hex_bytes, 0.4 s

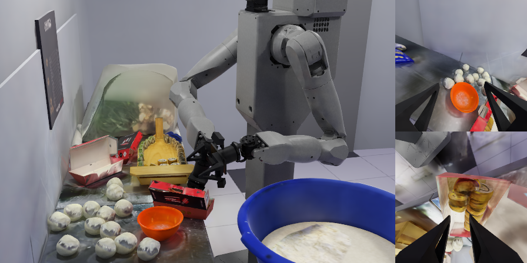R -13 849 1606, -23 97 4, -25 -2 -97, 38. L -7 641 1408, -90 19 -39, -43 -27 86, 89. Camera 919, 0 34 94, 100 0 0

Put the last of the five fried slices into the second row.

8057F983A8088037FA94C80080080080080080001B
